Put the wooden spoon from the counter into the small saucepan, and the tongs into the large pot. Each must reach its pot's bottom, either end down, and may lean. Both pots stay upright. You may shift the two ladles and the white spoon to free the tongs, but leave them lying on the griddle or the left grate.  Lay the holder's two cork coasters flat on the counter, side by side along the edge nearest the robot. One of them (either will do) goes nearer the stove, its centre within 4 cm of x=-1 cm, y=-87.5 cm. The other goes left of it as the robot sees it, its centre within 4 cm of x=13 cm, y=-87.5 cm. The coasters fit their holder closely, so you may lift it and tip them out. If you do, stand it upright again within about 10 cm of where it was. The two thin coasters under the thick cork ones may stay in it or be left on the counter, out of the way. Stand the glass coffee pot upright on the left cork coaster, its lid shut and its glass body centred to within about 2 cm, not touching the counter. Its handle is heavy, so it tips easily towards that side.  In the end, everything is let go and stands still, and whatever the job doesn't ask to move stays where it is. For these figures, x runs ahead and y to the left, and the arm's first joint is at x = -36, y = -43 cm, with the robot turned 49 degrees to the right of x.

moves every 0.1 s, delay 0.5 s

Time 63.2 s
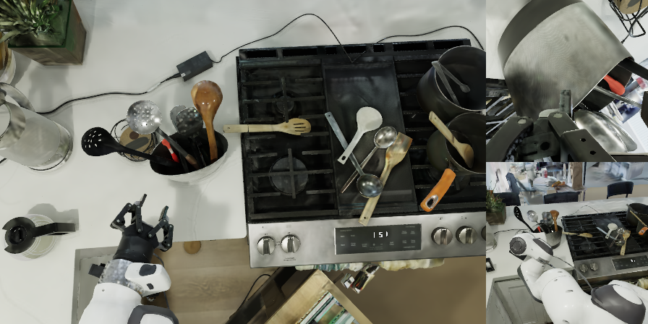C578 R445691267510556582420455540052e500644115

R451490506506496486500
R449493509507495484500
R448495512507494481500
R457490511506495485500
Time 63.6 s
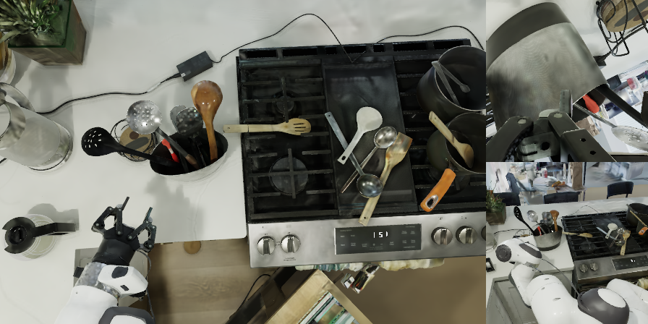C578 R434694266514553584414465537052e494649117

R461494518506496488500
R463498524505497491500
R465498525505497493500
R472500531505497493500
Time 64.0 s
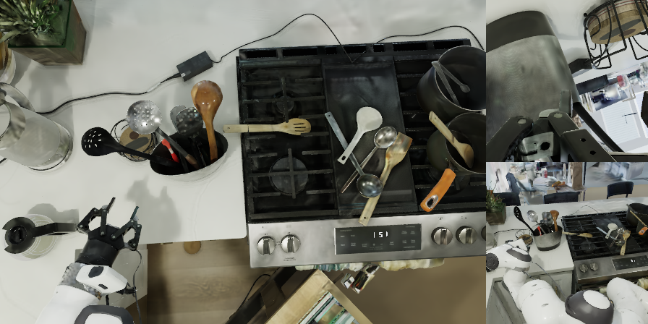C578 R424699267518548586407479531052e488656121

R479501534505497493500
R483501535505496494500
R481495528505496496500
R480492525505495497500
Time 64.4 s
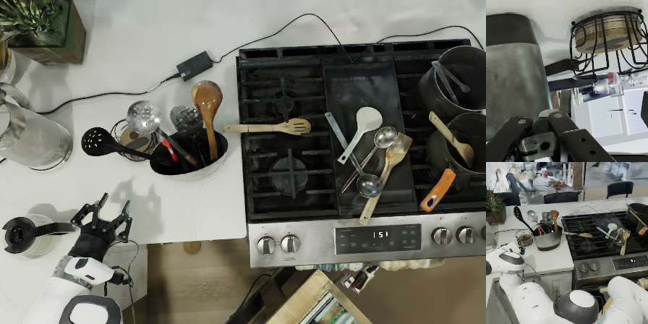C578 R418706273521544588405489528052e483663127

R479489521504495497500
R478488519504494498500
R478487517504495498500
R477485514504495499500
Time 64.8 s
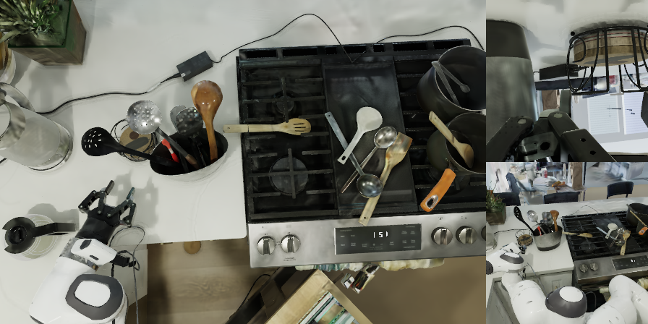C578 R419714283524541588404496528052e478668134

R476484512504495500500
R476483510504495500500
R476482509503495500500
R476482509503495500500
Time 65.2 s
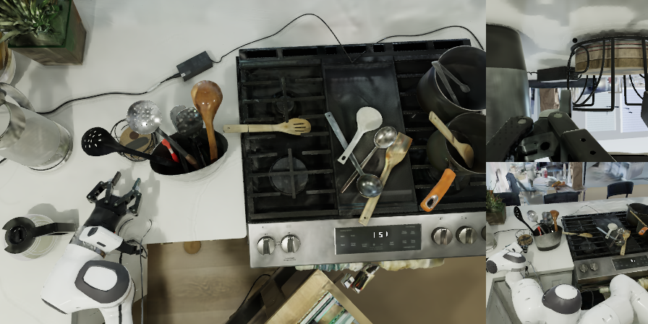C578 R421718289525539589404499527052e476672139

R476481509503495500500
R475480507503495500500
R475479505503495501500
R474478503503496501500
